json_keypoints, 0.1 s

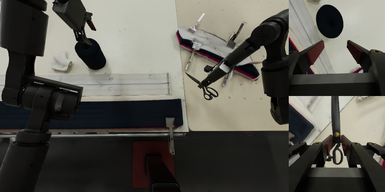R 532 -216 124, 0 0 -100, 73 -69 0, 26. L 732 372 263, 24 2 -97, 94 -25 23, 67. Camera 281 125 742, 29 -2 -96, -1 -100 2
{"right": {"points": [532.9, -215.8, 244.1, 515.8, -200.6, 124.1, 548.9, -232.1, 124.1]}, "left": {"points": [703.1, 369.2, 379.4, 773.4, 361.0, 273.1, 691.3, 382.5, 253.0]}}

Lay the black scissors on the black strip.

{"right": {"points": [537.0, -207.9, 251.2, 530.2, -202.1, 131.1, 544.9, -215.7, 131.3]}, "left": {"points": [702.0, 372.8, 377.4, 772.5, 364.9, 271.1, 689.6, 386.2, 250.9]}}
